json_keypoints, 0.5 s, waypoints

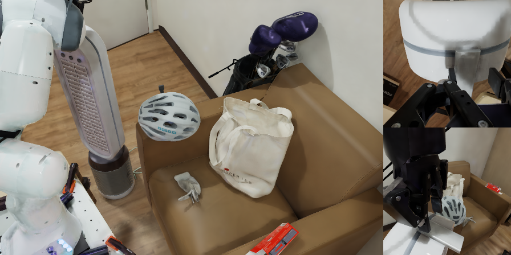R 378 585 395, -17 -7 -98, 41 -91 0, 46. Camera 35 -584 1050, 42 54 -73, 79 -61 0
{"arm": {"points": [398.2, 594.1, 513.0, 364.3, 615.5, 395.1, 391.6, 555.0, 395.0]}}

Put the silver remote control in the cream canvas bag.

{"arm": {"points": [385.7, 590.4, 487.8, 350.9, 613.2, 370.4, 379.3, 553.3, 369.1]}}
